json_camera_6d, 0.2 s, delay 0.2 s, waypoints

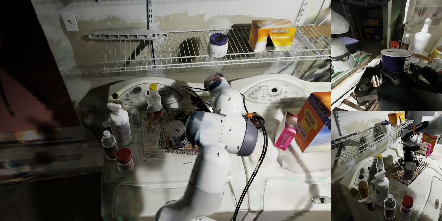R 43 109 1190, -81 57 -15, -55 -64 54, 85. Camera 1102, 1 -66 -76
{"arm": {"position": [0.043, 0.109, 1.190], "rotation": [-0.212, -0.522, -0.826, -0.549, -0.636, 0.542], "gripper": 0.085}}

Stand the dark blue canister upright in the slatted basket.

{"arm": {"position": [0.045, 0.107, 1.207], "rotation": [-0.210, -0.513, -0.832, -0.545, -0.645, 0.536], "gripper": 0.045}}
